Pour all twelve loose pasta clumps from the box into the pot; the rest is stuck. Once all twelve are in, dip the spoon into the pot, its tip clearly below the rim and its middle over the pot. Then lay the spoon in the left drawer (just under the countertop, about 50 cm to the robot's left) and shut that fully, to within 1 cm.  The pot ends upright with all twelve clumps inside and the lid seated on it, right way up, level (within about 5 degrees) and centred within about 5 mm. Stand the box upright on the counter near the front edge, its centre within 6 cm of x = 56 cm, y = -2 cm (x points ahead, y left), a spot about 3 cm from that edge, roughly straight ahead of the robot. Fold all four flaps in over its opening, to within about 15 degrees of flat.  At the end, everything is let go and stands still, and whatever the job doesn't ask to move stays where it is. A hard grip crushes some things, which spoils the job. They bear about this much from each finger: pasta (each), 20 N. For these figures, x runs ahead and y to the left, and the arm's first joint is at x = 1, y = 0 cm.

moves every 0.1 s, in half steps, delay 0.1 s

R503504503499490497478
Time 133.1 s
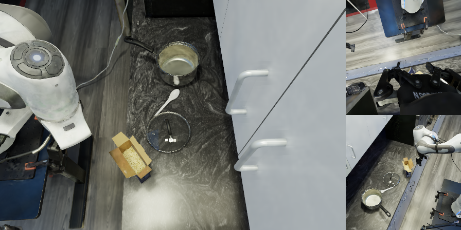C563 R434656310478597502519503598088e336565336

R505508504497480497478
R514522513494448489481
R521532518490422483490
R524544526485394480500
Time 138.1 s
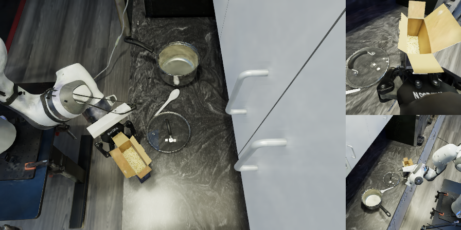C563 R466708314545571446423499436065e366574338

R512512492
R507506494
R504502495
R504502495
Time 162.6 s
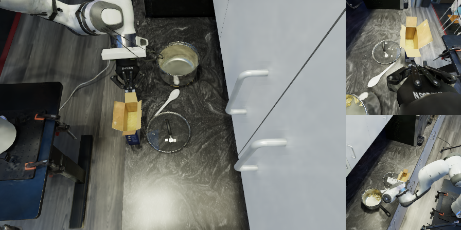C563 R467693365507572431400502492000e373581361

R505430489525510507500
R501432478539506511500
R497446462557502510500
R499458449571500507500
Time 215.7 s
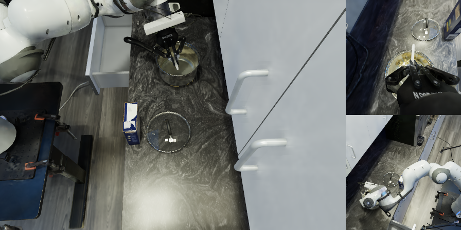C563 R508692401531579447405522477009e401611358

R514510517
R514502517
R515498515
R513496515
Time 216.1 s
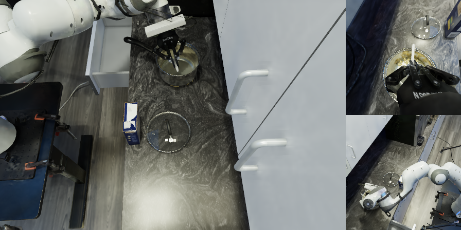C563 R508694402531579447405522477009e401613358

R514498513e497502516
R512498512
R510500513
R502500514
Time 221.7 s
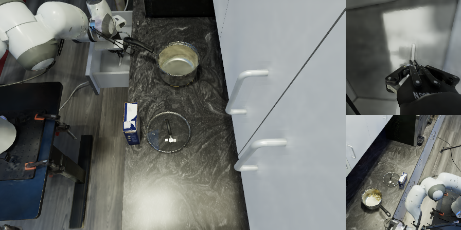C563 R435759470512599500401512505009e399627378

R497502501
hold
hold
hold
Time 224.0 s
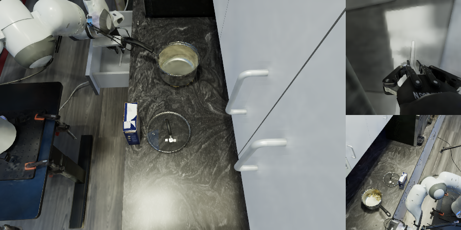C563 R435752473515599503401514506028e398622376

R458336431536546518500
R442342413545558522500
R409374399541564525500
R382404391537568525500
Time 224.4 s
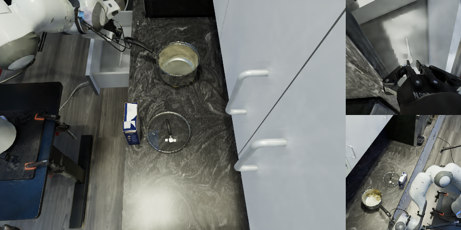C563 R431729469510597522405503530028e396605363

R350440390528568526500e387358454
R329464392522568525500e363364498
R340486396510564517500
R370496408502558510500
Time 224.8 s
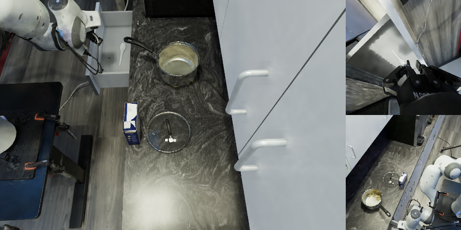C563 R410722457505593537420481557028e385590354

R419490436497542501500
R458500462490528493500
R487502479490516489500
R497532481480512485500
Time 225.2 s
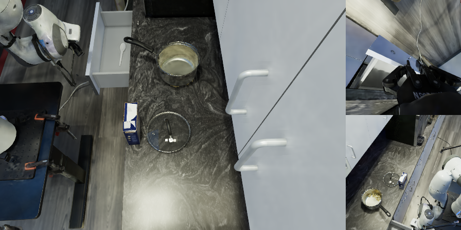C563 R395724447509594533434480573028e370580365

R508550486476508485500
R523562493472504483500
R543554502478502486500
R556544507483500488500
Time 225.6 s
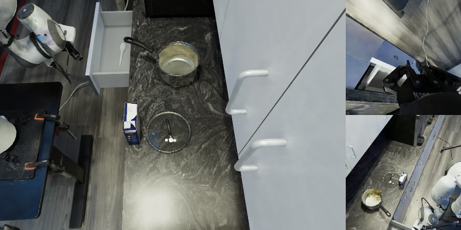C563 R393730444515596523437491577028e364580372

R576534507488504488500
R589526507491508485500
R614524509491518476500
R635522512488526468500
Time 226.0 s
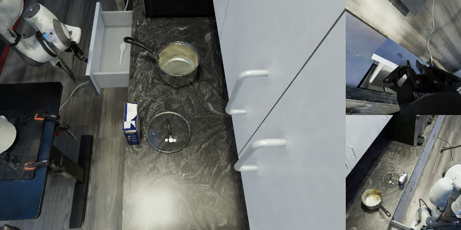C563 R400733444520596519439497579027e366582375

R665522514486534459500
R682522515485538454500e508550567
R689522514485540454500
R688524511485540454500
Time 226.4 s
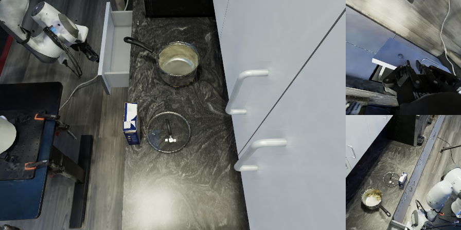C563 R413734445534593512450507586027e365585380

R680524510485538456500
R669524509486534459500
R649524509489528467500
R632522508490522474500
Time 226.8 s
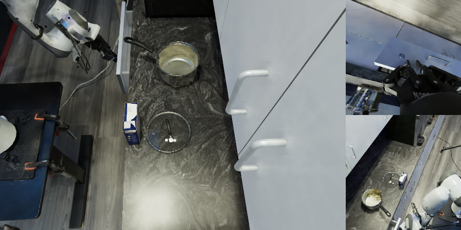C563 R435736446552585499470519594027e367591387

R610522507491514481500
R593520506492510488500
R570518505493506490500
R555516505493506495500
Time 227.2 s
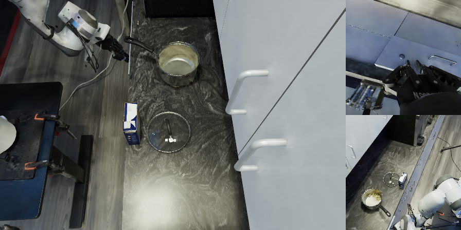C563 R450737447560579493480523595027e370598392

R540512503495504498500
R530512500495504498500
R526510501495502498500
R524510500494502499500
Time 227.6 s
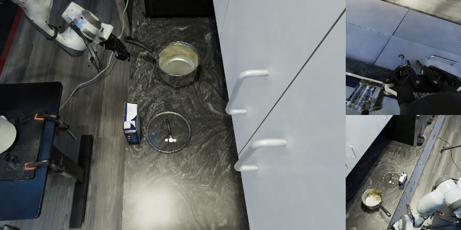C563 R453738447561579493481523595027e371600393

R524510500494502499500
R524510500494502499500
R522510499494502499500
R518508499
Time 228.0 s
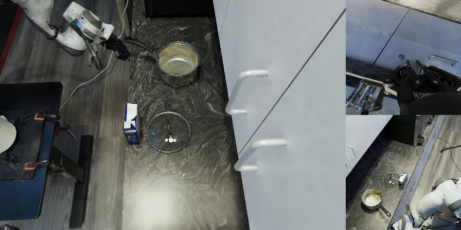C563 R454738447561579492482524595027e371601393

R513504499
R513500499
R514498498
R514498498
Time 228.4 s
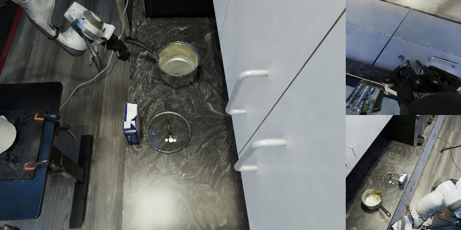C563 R454739447561579490483525595028e372602394

R514498498
R514498498
R514498498
R514498498
R514498498
R514498498
R503496493499500497516
R495494487499500497516
R477486459499500497514
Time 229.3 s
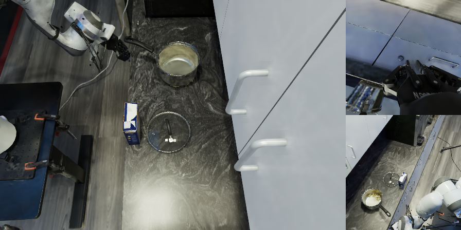C563 R454739447561579490483525595034e372602393

R457480433499500497505
R442460398504510502500
R429438374508520506500
R421404362516538514500
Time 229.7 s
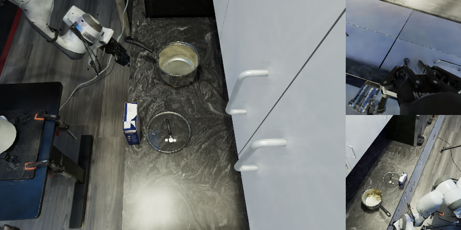C563 R453739439561578487485527595044e371599391

R418380354522552520500
R424362350527564523500
R429356348527568523500
R444354350524568519500
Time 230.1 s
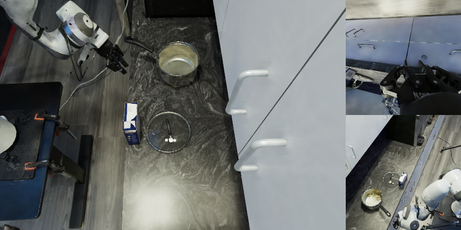C563 R450728424553583481506519598044e367587381

R452358356523568517500
R471362367520566513500
R485366375517566510500
R506368382515566505500
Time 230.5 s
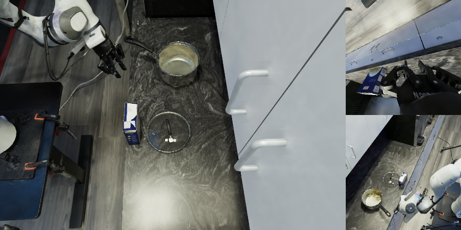C563 R451705401536589473544509589044e358573362

R523372390514564502500
R540372395513564499500
R552374398513566499500
R561388402511564500500
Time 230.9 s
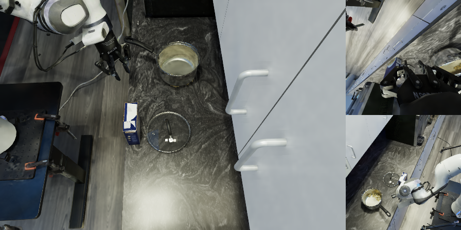C563 R459685383526591469572503570044e352569352

R566402405511562500500
R577436405511554500500
R586466405508550501500
R599510404507540503500
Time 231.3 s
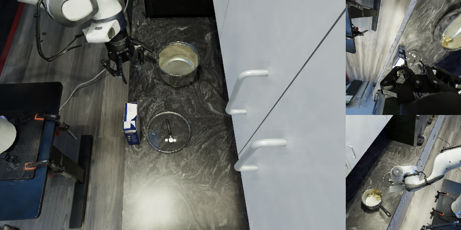C563 R471669367518593468589498546044e354569349

R609542402507532505500
R615570402505526504500
R622582403505522504500
R603594430504516502500
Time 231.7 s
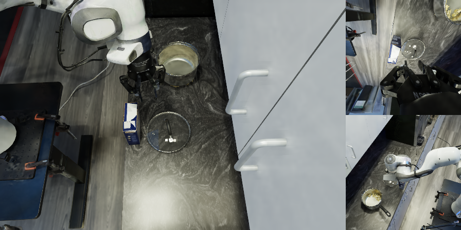C563 R484671352512594469595498532044e364573351

R584602454504510500500
R553590484
R530572502
R514538513
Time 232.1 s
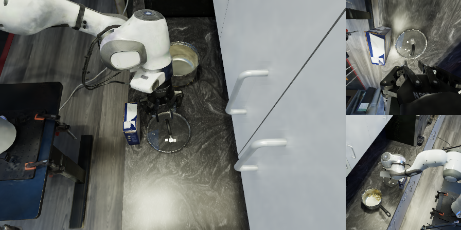C563 R497687341508595469597500525044e380584354

R507514514
R502498514
R501494513
R499496513
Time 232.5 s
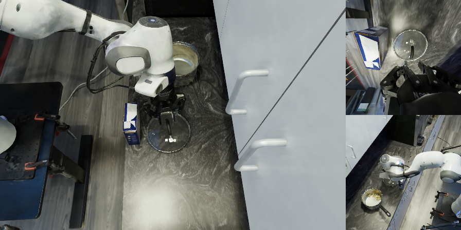C563 R499691341508595469597500525044e382586355

R497498512
R495498511
R494498508
R493498506
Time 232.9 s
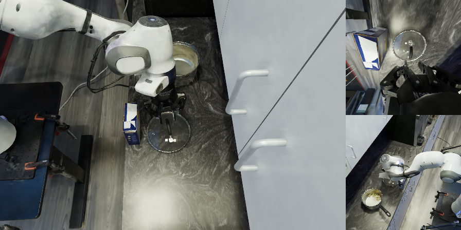C563 R500690342509595470597499525044e382586355

R491498505
R492498503
R492498503
R493498501
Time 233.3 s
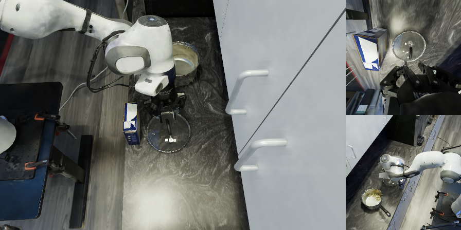C563 R499690342509595471597499525044e382586355

R496500500
hold
hold
hold
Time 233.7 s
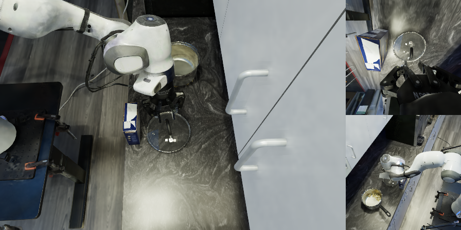C563 R499690342509595471597499525044e381585355

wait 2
R503504499
R503510499
R503524497
R505538498
R506554496
R511564496
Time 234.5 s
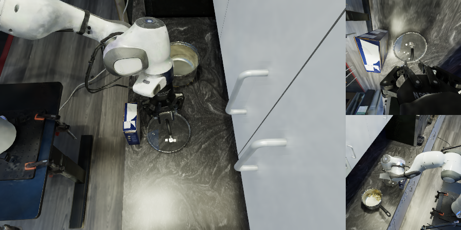C563 R498692342509595471597498524044e382586355

R512564497
R513560495
R513546495
R513534495
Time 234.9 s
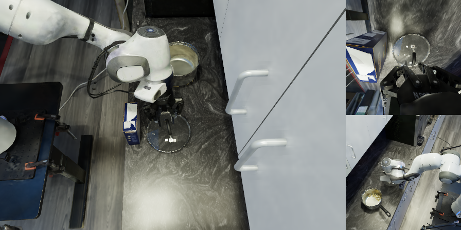C563 R498700342509595470597499525044e384588356

R513522495
R513514495
R511510494
R511508494
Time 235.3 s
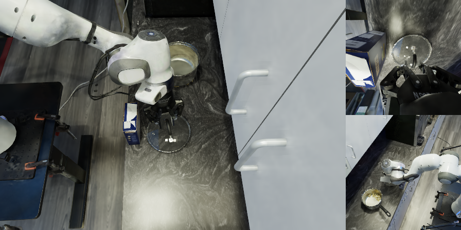C563 R498703342509595470597499525044e385589356

R511508496
R511508496
R512508499
R511504500
R508502501
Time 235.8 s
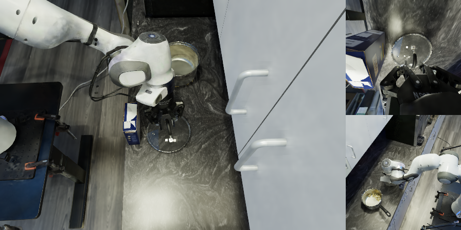C563 R499704342509595471597498524044e386590356

R504500502
hold
hold
R496498498
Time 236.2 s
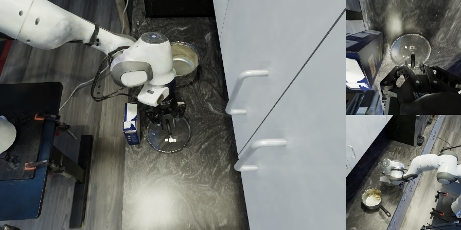C563 R500704342509595471597498524044e387591356

R496498498
R496498498
R496498498
R496498498
R496498498
R496498498
R496498500499500502460
R496498500499500502460
R496498500499500502460
R496498500499500502468
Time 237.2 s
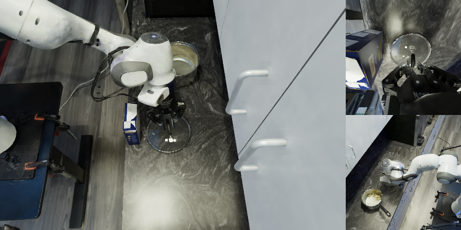C563 R500704342509595471597498525027e387591356

R497498501499500502477
R497498501500500500486
R497498501500500500486
R497498501500500500486
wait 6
R502486501
R504476502
R511446509500496500490
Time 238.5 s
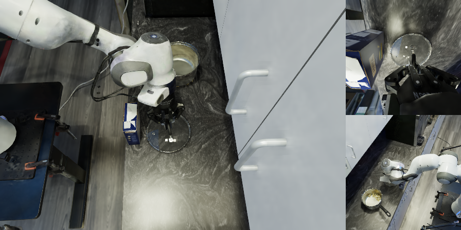C563 R499704342508595470597499525013e386590356

R519418517501492498490
R525386553502476496490
R525366581502464496490
R522364613502454495490
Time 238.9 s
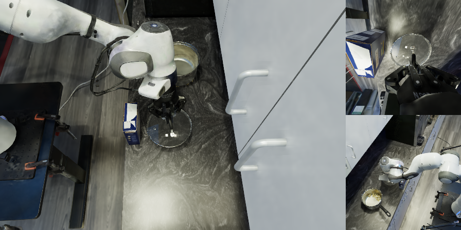C563 R501697344509595471596500528013e385589355

R521368630502448495490
R520388642501450494490
R521408649500454491490
R525434656497458492490
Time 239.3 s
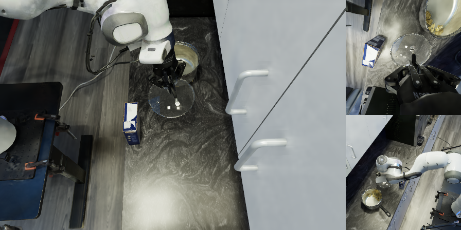C563 R503676367518596479585496553013e378583357

R528452659495458491490
R533476657491460496490
R539496653486460498490
R545520630486470498490
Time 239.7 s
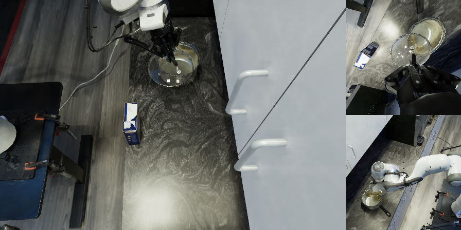C563 R502668392523596485571494570013e377584362

R553536609486478498490
R552538571489488495490
R550532544492494494490
R547518518492498492490
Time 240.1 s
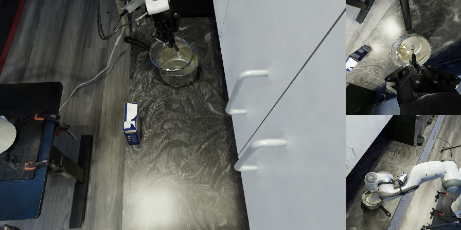C563 R503672409523596484563498578013e381590368

R540504504494500493490
R533496499494500493490
R529492498494500493490
R528494495494500493490
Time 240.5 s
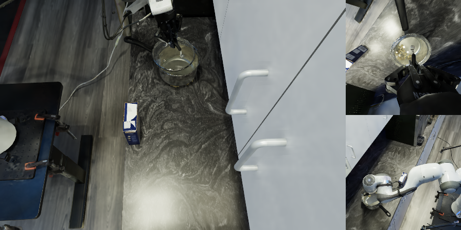C563 R505675412523596484562499578013e384593370

R527496494494500493490
R523500497495500496490
R517502497
R512502499
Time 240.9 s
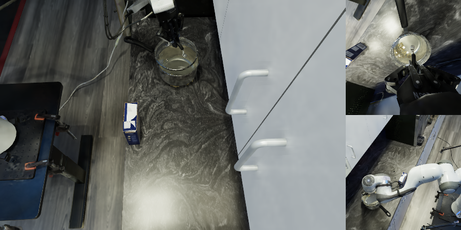C563 R507674411525595482562499579013e384594371

R505500498
hold
R497498501
R496498500
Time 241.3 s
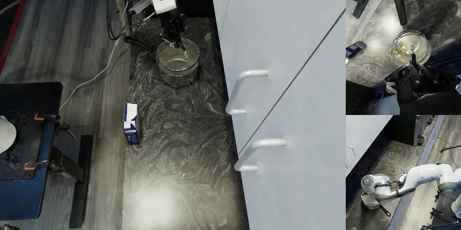C563 R509675411525595481562499579013e385596371

R496498500
R496500500
R496500500
R496500500
R496500500
R496498500
R496498500
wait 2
R498502499
R498504499
R500512500
R501520498
R503528499
